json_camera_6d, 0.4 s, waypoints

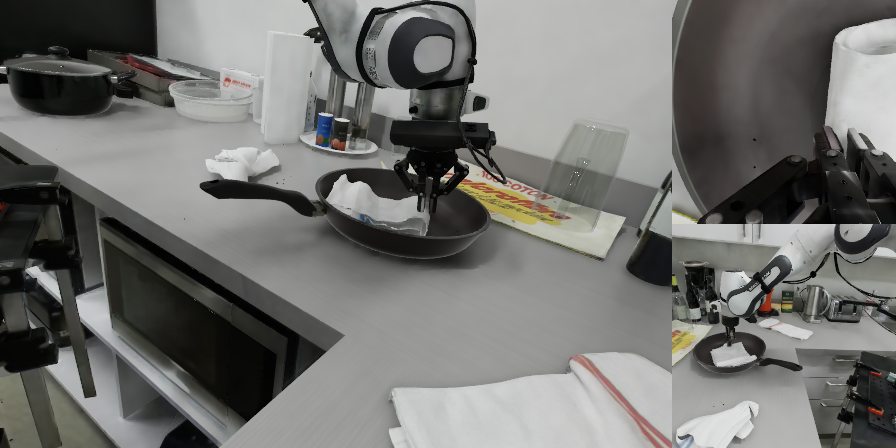R 163 -29 734, 2 88 47, -97 -10 23, 9. Camera 312, 14 -89 -43
{"arm": {"position": [0.163, -0.029, 0.734], "rotation": [-0.252, 0.461, -0.851, -0.967, -0.104, 0.231], "gripper": 0.009}}

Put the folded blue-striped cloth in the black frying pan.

{"arm": {"position": [0.212, -0.006, 0.737], "rotation": [-0.229, 0.481, -0.846, -0.973, -0.102, 0.206], "gripper": 0.032}}
